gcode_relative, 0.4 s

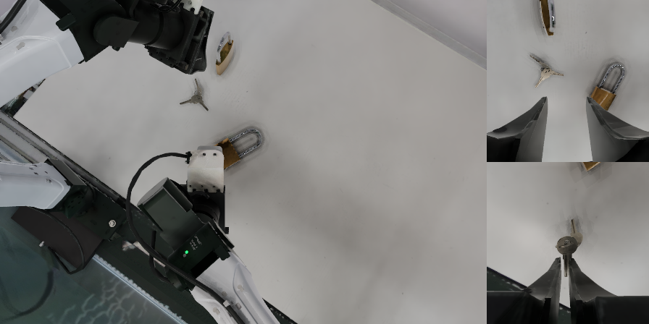R 136 73 64, 42 26 -87, 55 -83 2, 5. L 333 237 181, 52 -16 -84, 1 -98 19, 36. Camera 142 3 749, 15 10 -98, 57 -82 1

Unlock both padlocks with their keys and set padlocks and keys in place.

T1 G91 G1 X26.3 Y-12.1 Z14.4 A-5.8 B-10.7 C10.1 S0.0
T2 G91 G1 X-3.0 Y-29.1 Z-0.8 A-3.9 B-3.5 C-11.1 S24.0
